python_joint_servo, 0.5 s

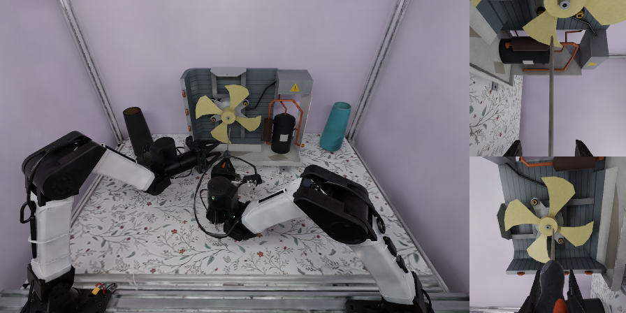R joints 67 130 78 59 70 87, 350 15 188, 100 -6 4, 5 4 -100, 28. L joints -32 117 58 58 20 -90, 431 53 187, 61 -79 -1, 0 -2 100, 45. Camera -176 -38 661, 77 4 -64, 4 -100 -1
right.servo_j([1.162, 2.276, 1.356, 1.021, 1.218, 1.519])
right.gripper.move(0.028)
left.servo_j([-0.564, 2.046, 1.016, 1.011, 0.342, -1.566])
left.gripper.move(0.045)

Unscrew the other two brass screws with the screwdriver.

right.servo_j([1.162, 2.271, 1.376, 0.989, 1.214, 1.519])
right.gripper.move(0.000)
left.servo_j([-0.593, 2.116, 1.134, 0.971, 0.299, -1.574])
left.gripper.move(0.044)
